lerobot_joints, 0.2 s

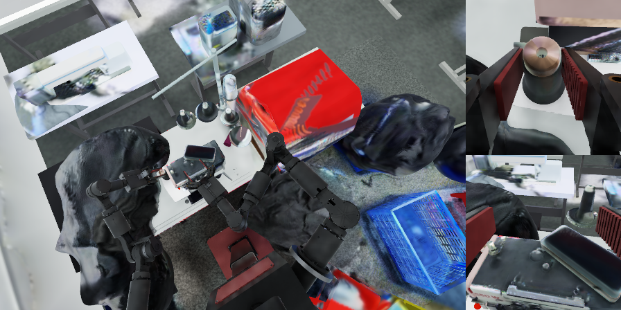R joints -13 78 19 -112 5 110 92, 521 -31 392, 93 14 -33, 15 -99 0, 85. L joints 14 97 -135 -45 -10 100 75, 629 142 190, 3 -65 -76, -100 -5 0, 34. Camera 231 -78 1467, 21 -13 -97, -51 -86 0
{"right_j1.pos": -12.7, "right_j2.pos": 78.2, "right_j3.pos": 19.2, "right_j4.pos": -111.6, "right_j5.pos": 4.6, "right_j6.pos": 110.2, "right_j7.pos": 91.7, "right_grip.pos": 99, "left_j1.pos": 14.2, "left_j2.pos": 96.6, "left_j3.pos": -135.5, "left_j4.pos": -45.4, "left_j5.pos": -10.3, "left_j6.pos": 99.7, "left_j7.pos": 74.5, "left_grip.pos": 39}

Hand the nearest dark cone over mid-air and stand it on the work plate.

{"right_j1.pos": -12.7, "right_j2.pos": 78.2, "right_j3.pos": 19.2, "right_j4.pos": -111.6, "right_j5.pos": 4.6, "right_j6.pos": 110.2, "right_j7.pos": 91.7, "right_grip.pos": 100, "left_j1.pos": 14.2, "left_j2.pos": 96.6, "left_j3.pos": -135.5, "left_j4.pos": -45.3, "left_j5.pos": -10.3, "left_j6.pos": 99.7, "left_j7.pos": 74.5, "left_grip.pos": 21}
